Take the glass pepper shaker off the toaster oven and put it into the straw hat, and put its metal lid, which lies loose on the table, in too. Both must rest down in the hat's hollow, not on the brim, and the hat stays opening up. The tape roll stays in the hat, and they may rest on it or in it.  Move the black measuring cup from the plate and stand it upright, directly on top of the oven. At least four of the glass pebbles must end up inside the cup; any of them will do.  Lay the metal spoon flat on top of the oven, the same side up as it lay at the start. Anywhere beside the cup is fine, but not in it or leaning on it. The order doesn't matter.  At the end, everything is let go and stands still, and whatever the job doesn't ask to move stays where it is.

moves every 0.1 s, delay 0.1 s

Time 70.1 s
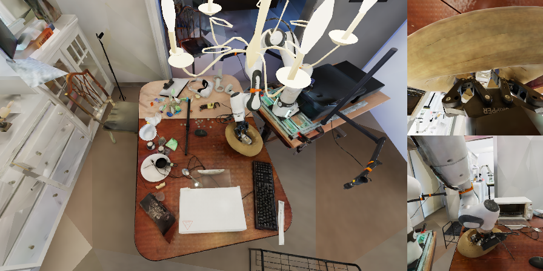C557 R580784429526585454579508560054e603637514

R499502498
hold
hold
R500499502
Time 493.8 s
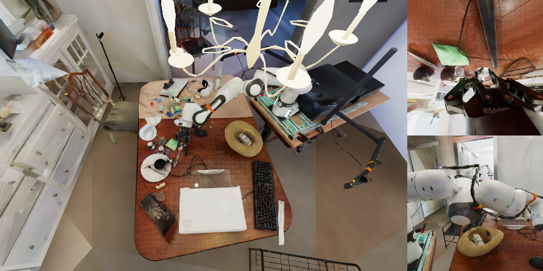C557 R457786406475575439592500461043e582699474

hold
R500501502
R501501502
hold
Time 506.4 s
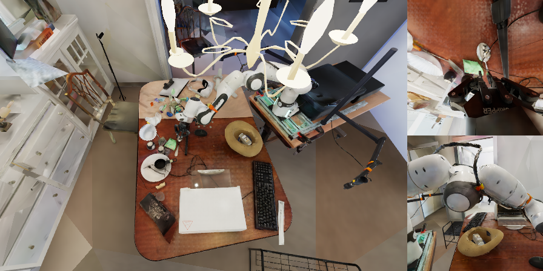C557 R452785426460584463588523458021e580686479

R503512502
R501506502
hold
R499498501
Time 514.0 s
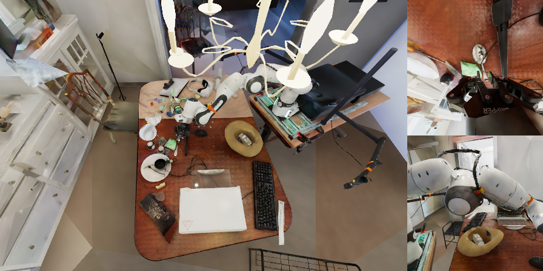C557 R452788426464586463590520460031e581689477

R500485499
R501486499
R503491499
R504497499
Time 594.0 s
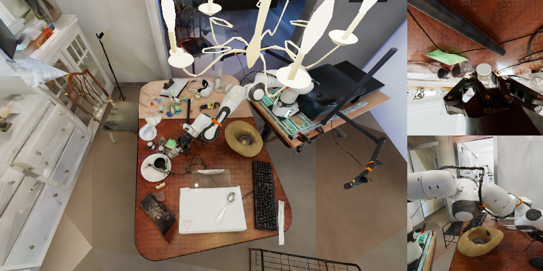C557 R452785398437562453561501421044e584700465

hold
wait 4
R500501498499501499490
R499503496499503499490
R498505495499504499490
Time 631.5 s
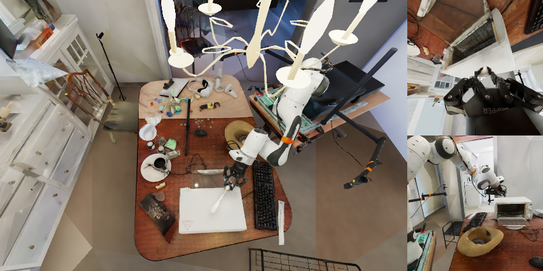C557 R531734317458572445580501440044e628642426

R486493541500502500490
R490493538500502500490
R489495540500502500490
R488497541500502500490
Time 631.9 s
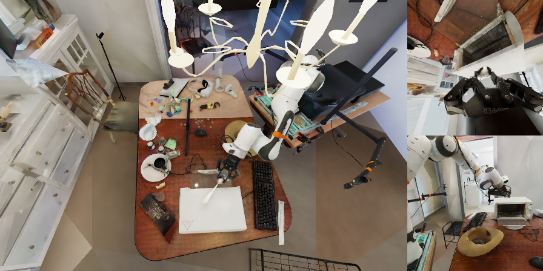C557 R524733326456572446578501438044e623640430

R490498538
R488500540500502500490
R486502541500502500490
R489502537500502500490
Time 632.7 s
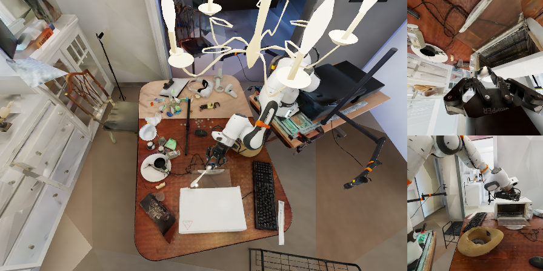C557 R509737347453572449574500432044e613639440

R485512535500502501490
R485513532
R483517532501502501490
R482519531501503501490
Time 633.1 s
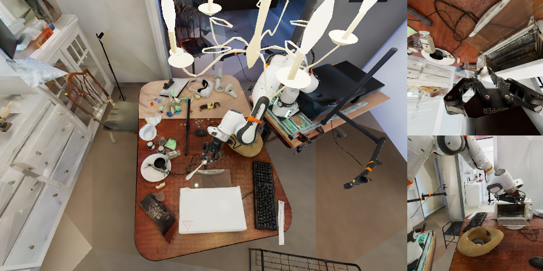C557 R502740357452572450571499430044e607640447

R485518526501503502490
R483520525501503502490
R480522524501502502490
R480520521
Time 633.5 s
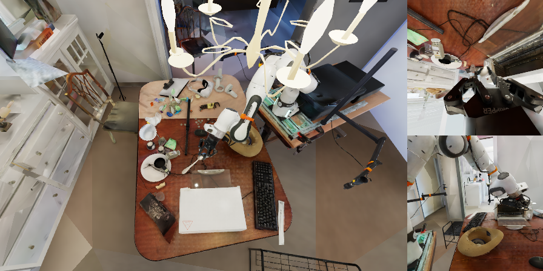C557 R497746367450572452568499427044e601643451

R477521523500502502490
R475521524500502502490
R477520521500502502490
R476521522500502503490
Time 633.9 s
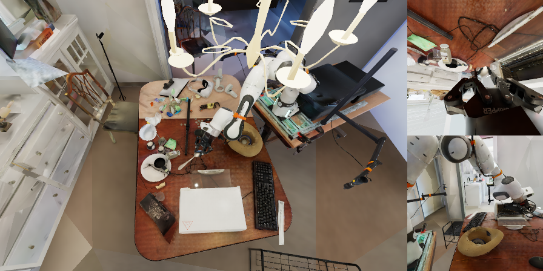C557 R490753376449573454566499425044e596648456

R476522522500503503490
R478520519500502503490
R477523519500502502490
R476526518500502502490
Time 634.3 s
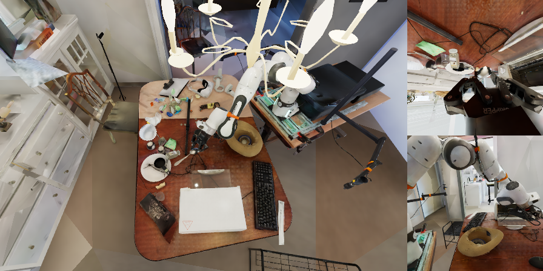C557 R483760384447572456563499423044e591654459

R480522512501502502490
R481526507
R483527502e490532500
R487523499e492528500
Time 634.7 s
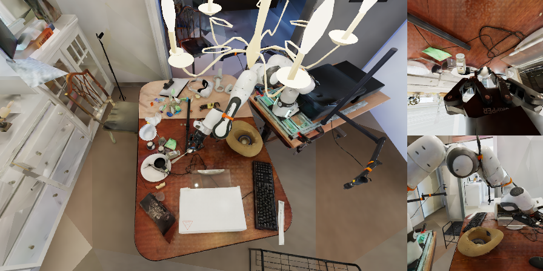C557 R477767390446572457561499421044e588661461

R489523498
R491522497
R491517496
R493513495
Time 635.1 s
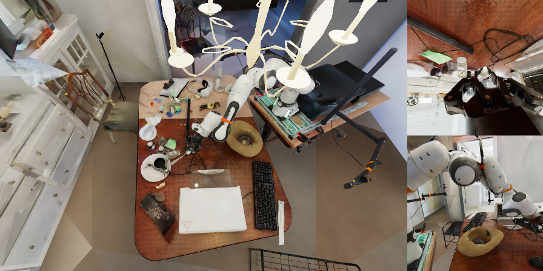C557 R474775390445572458562500421044e586668461

R494511493
R496510492
R497509491
R498509491
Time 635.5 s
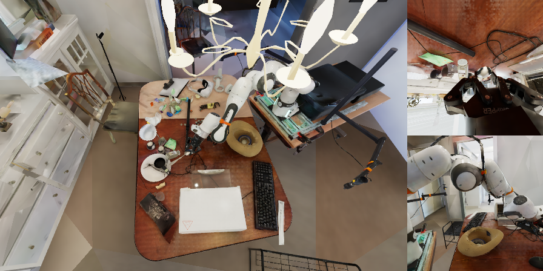C557 R472779390445572458561500421044e585673461

R498510492
R498508493
R499506494
R500503494
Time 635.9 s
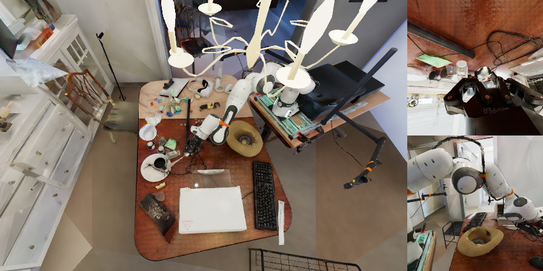C557 R471781390445572458561500421044e585676460

R500501494
R501500494
R501500495
R502500496
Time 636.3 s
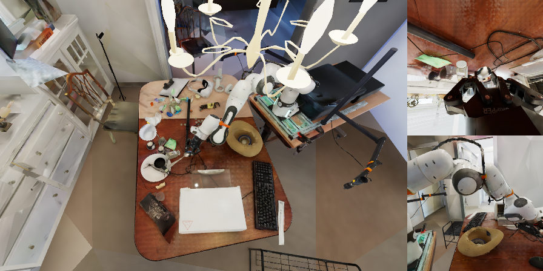C557 R471782389445572458561501421044e585677459

R501500497
R501500499
hold
hold
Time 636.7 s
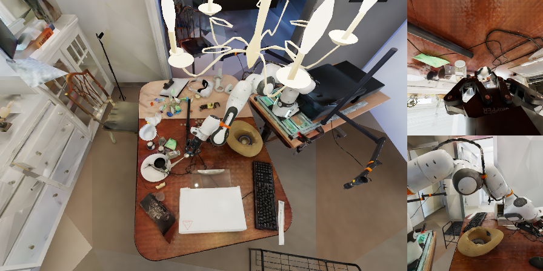C557 R471782388445572458562501421044e585677458

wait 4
R499503500
R498506500
R497509499
R496512499
R495513498499499501490
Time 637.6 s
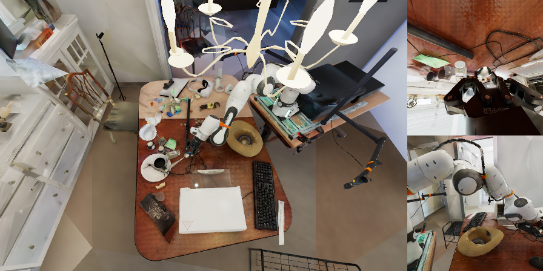C557 R471783388445572457562501421044e585678458

R495513497
R495510497
R495509497
R495507496
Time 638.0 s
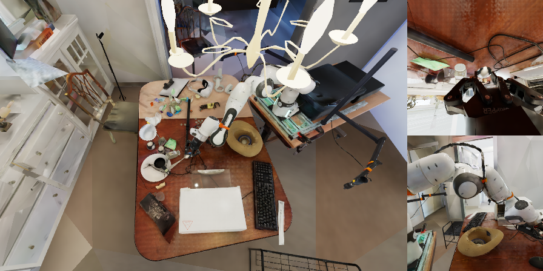C557 R470786388446572457563501422044e585681458

R495507496
R496507495
R497507495
R497507495
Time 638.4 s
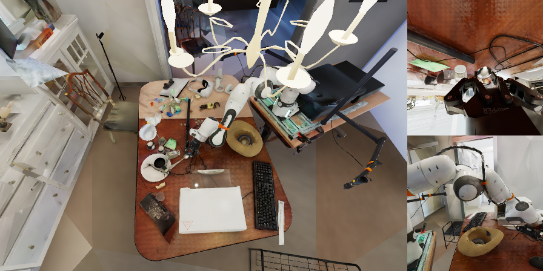C557 R470788388446572457563501422044e585683458

R497505496
R497503496
R498502497
R498501497
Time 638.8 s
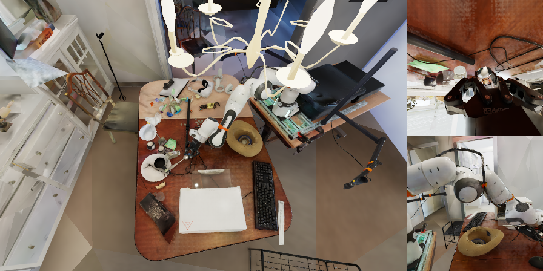C557 R469789388446572457563500422044e585685458

R499501497
R499501498
R499502498
R499501498
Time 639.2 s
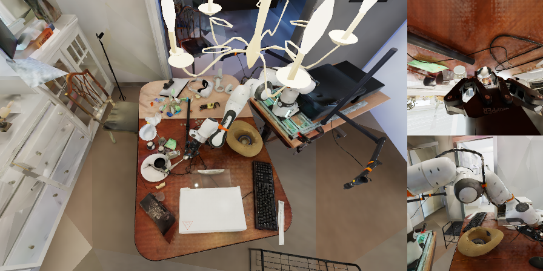C557 R469789387445572457562500422044e585686457

R499501499
hold
hold
hold
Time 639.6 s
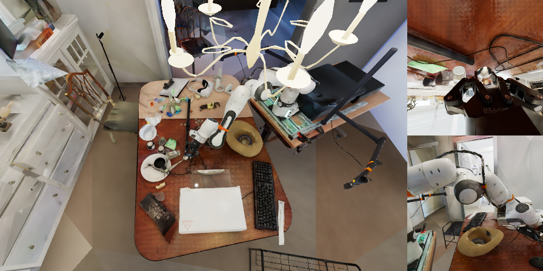C557 R469790387445571456562500422044e585687457

hold
hold
hold
hold
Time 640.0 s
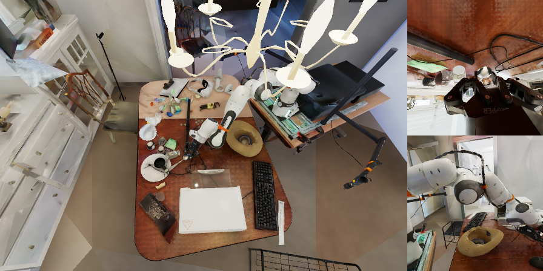C557 R469790387445571456563500422044e585687457

R500501501
R500502501
R500503501
R499503501
R499502501
R497501500
R496500498
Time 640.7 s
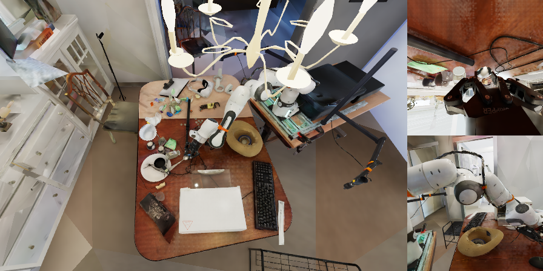C557 R469790387445571456563500422044e585687457

R495500497
R495500495
R495501494
R495502494
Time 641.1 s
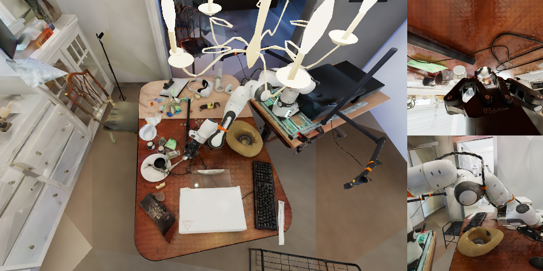C557 R468790386445571456563501422044e585688457

R494502495
R494502495
R494502495
R494502495
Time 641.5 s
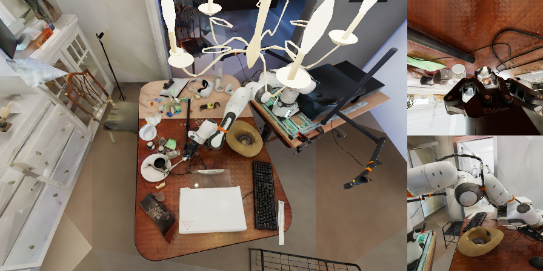C557 R466790385445571456564502423044e586690455

R495502496
R496501497
R498501498
R499501499
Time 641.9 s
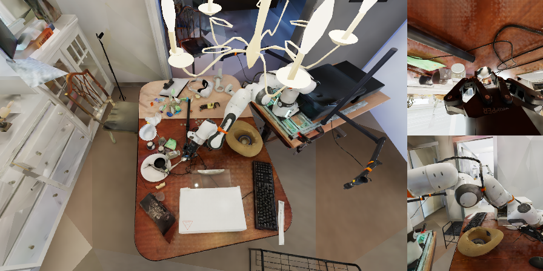C557 R465790384444571456564502423044e587692454

hold
hold
hold
hold
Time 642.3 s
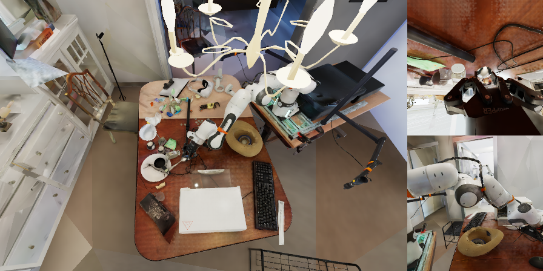C557 R465790384445571456563501422044e587692454

hold
hold
hold
hold
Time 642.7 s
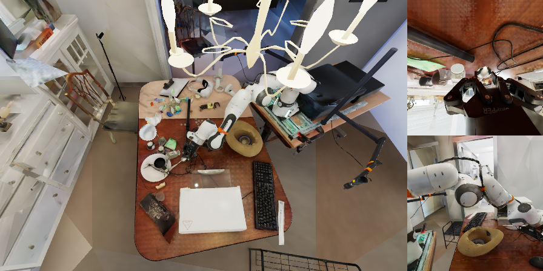C557 R465790384445571456563501422044e587692453

hold
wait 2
R498500498
R496500497
R494500495
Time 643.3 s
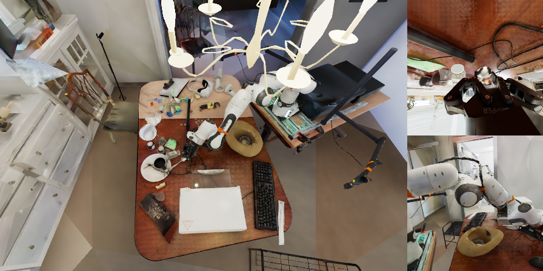C557 R465790384445571456563500422044e587692453

R492500494
R492501493
R491501493
R491501494
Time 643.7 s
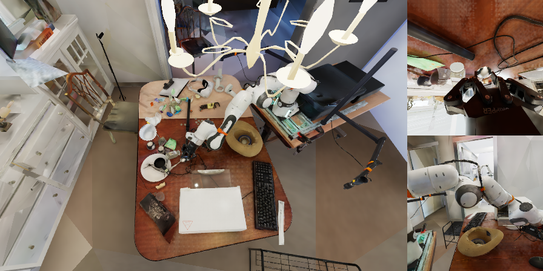C557 R463790382446572456563500422044e588695451

R491501494
R491502495
R491502495
R490502495
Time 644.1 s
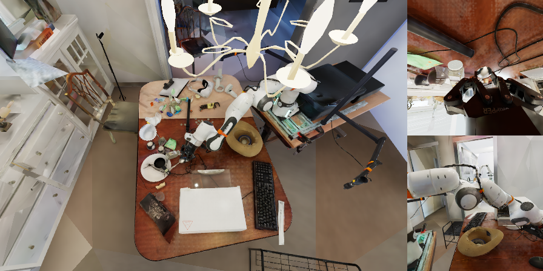C557 R461790380446572456563500422044e590699449

R490502496
R492502498
R494503500
R496503502
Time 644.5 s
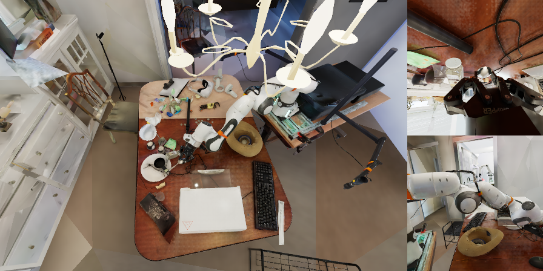C557 R460790378446572456563499422044e591704448

R497503503
R497502504
R497502504
R498502504
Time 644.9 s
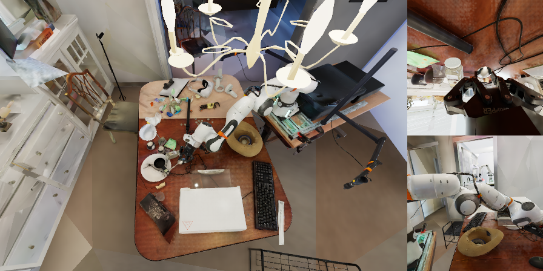C557 R459790378445571456563500422044e592707448

R499502503
R499502503
R499501502
hold
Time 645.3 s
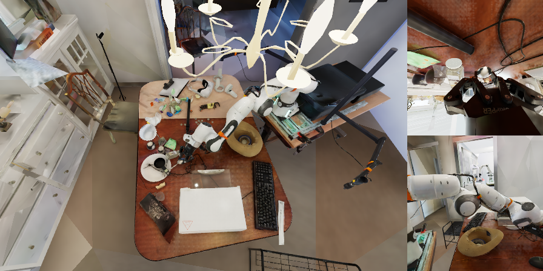C557 R459790379445571456563501422044e592708449

hold
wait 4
R500500500499500501490
R500499500498500502490
R500499500498500503490
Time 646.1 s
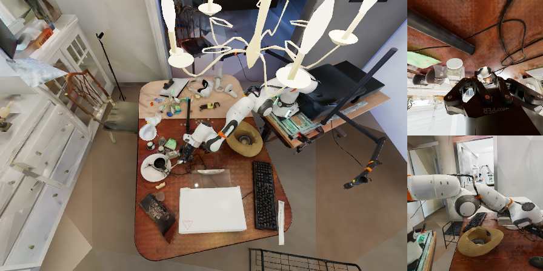C557 R459790379445571456562500422044e592708449

R499497501498500504490
R499497501499500504490
R500498501499500504490
R500498500499500503490
